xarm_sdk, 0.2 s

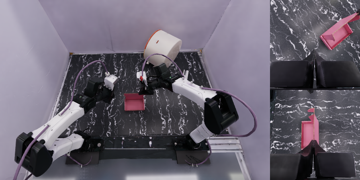R 274 -13 148, -2 86 -51, 100 3 1, 1. L 261 147 142, 60 -49 -63, -60 -80 5, 0. Camera -127 16 856, 51 0 -86, -1 -100 0
right.set_servo_cartesian([274.5, -12.7, 148.2, 179.3, -59.4, 92.3])
right.set_gripper_position(10)
left.set_servo_cartesian([260.6, 146.5, 142.0, 175.5, -50.6, -33.4])
left.set_gripper_position(0)

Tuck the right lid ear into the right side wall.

right.set_servo_cartesian([276.1, -7.8, 150.8, 153.7, -57.0, 112.8])
right.set_gripper_position(0)
left.set_servo_cartesian([250.5, 131.5, 133.6, 173.8, -54.4, -49.1])
